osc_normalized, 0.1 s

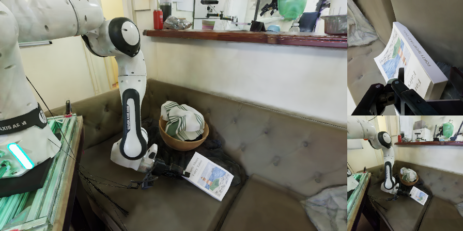R 483 1 -234, 84 -34 -41, -16 57 -80, 67. Camera 254 -492 391, 29 82 -49, 94 -34 -1

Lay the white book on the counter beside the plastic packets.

[0.013, -0.011, 0.002, 0.000, 0.000, 0.000, -0.51]
